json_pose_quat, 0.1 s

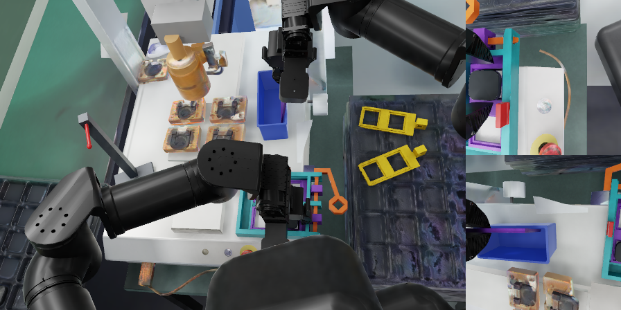R 600 -141 178, 25 7 -97, 30 94 14, 5. L 351 -58 36, 11 -9 -99, 37 93 -4, 47. Camera -1 -9 967, 50 3 -86, -25 -95 -18
{"right": {"position": [0.600, -0.141, 0.178], "rotation": [0.118, 0.157, 0.979, 0.054], "gripper": 0.005}, "left": {"position": [0.351, -0.058, 0.036], "rotation": [0.061, 0.186, 0.980, -0.034], "gripper": 0.047}}

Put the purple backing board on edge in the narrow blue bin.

{"right": {"position": [0.599, -0.135, 0.155], "rotation": [0.109, 0.157, 0.980, 0.054], "gripper": 0.000}, "left": {"position": [0.352, -0.059, 0.032], "rotation": [0.062, 0.186, 0.980, -0.035], "gripper": 0.004}}
